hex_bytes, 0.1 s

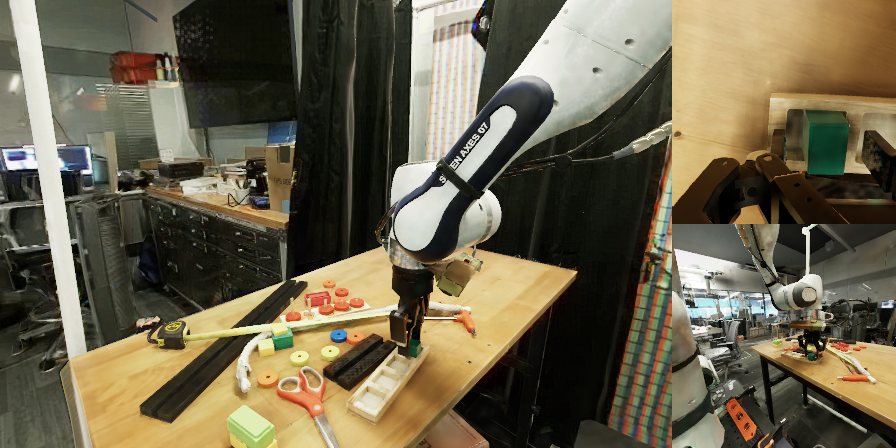R 130 392 585, -1 100 0, -56 0 -83, 50. Camera 423, -1 25 97, 100 3 0

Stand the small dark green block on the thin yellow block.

8008008008008008006E4
